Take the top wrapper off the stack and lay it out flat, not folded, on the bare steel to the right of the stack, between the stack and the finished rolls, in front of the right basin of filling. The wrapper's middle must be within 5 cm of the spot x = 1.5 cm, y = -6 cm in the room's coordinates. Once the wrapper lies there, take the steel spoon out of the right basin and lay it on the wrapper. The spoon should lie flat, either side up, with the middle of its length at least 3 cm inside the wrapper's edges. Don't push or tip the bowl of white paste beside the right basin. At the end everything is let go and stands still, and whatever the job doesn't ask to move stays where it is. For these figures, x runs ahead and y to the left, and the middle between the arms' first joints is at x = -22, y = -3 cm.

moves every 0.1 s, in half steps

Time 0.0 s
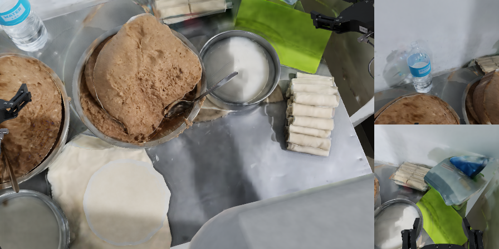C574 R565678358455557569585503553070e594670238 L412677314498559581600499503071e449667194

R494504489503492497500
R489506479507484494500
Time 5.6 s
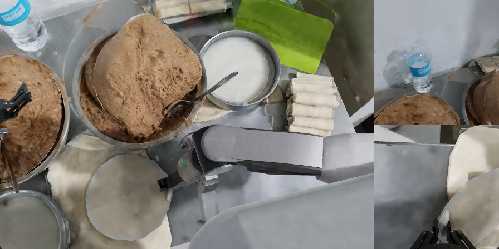C574 R486735276467594491410465475011e587661274 L412677314498559581600499503071e449667194

hold
hold
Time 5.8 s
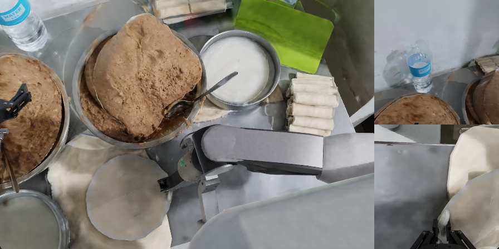C574 R486735276467594491410465475011e587661274 L412677314498559581600499503071e449667194

hold
hold
R514500503
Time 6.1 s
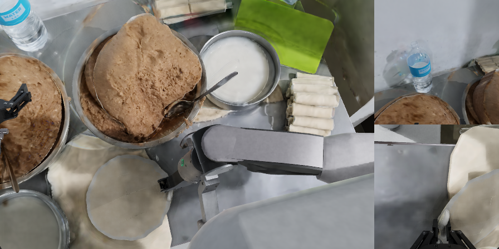C574 R487735277467594491410465475011e587661274 L412677314498559581600499503071e449667194

R529500507
R564502512
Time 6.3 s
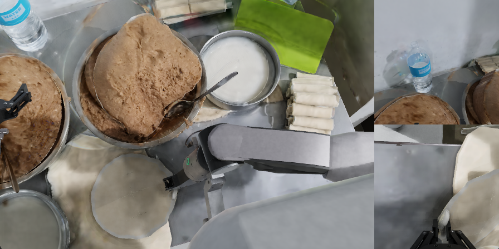C574 R490735277466594491410465474011e591660275 L412677314498559581600499503071e449667194

R588502516
R607504522
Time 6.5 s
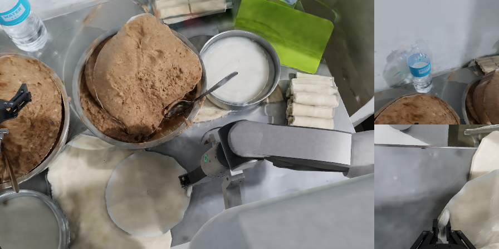C574 R500736279466594491410465474011e599657274 L412677314498559581600499503071e449667194

R609504522
R614504522
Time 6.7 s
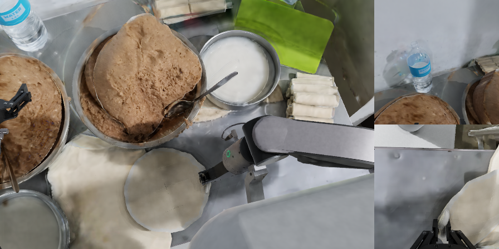C574 R510736281466594491410465474011e609653273 L412677314498559581600499503071e449667194

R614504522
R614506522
